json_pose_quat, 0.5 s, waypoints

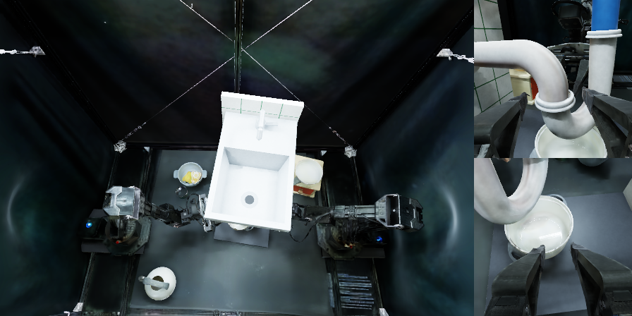R 74 -104 125, 18 83 -53, 98 -21 0, 27. L 75 21 171, 21 -96 18, -98 -21 0, 60. Camera -219 2 1236, 44 -1 -90, 2 -100 2
{"right": {"position": [0.074, -0.104, 0.125], "rotation": [0.306, -0.681, -0.548, -0.377], "gripper": 0.027}, "left": {"position": [0.075, 0.021, 0.171], "rotation": [0.481, 0.499, -0.402, 0.598], "gripper": 0.060}}

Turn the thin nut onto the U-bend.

{"right": {"position": [0.075, -0.104, 0.125], "rotation": [0.307, -0.681, -0.547, -0.377], "gripper": 0.028}, "left": {"position": [0.076, 0.021, 0.172], "rotation": [0.482, 0.499, -0.403, 0.597], "gripper": 0.000}}
